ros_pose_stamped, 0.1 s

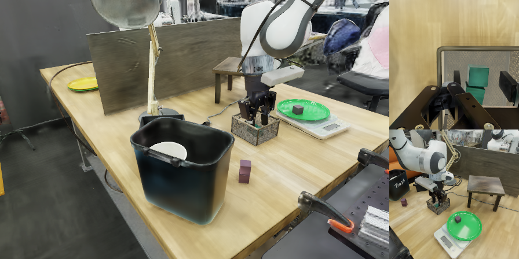R 469 -17 41, -17 1 -99, 3 100 0, 53. Camera 24 560 428, 70 -52 -50, -60 -80 -2
pose: {position: {x: 0.4686, y: -0.0173, z: 0.0405}, orientation: {x: -0.015, y: -0.996, z: -0.001, w: 0.085}}
gripper: {position: 0.0530}

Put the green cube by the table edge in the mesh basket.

pose: {position: {x: 0.4675, y: -0.0169, z: 0.0516}, orientation: {x: -0.010, y: -0.996, z: 0.000, w: 0.086}}
gripper: {position: 0.0539}
